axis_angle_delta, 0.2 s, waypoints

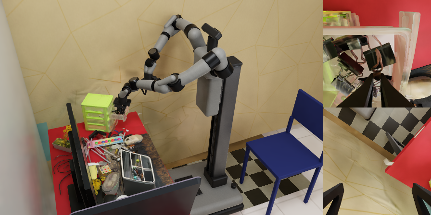R 300 -232 190, -1 1 -100, 82 57 0, 89. L 512 -136 122, 9 -3 -100, -88 47 -9, 9. Camera 845 1494 1289, -29 -77 -56, -94 35 0

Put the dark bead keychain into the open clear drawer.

right position: 0.0 0.0 0.0; rotation: -0.65 -0.18 0.74 0.1; gripper: 9.0
left position: 0.2 0.0 0.2; rotation: -0.19 -0.98 -0.05 0.7; gripper: 0.2
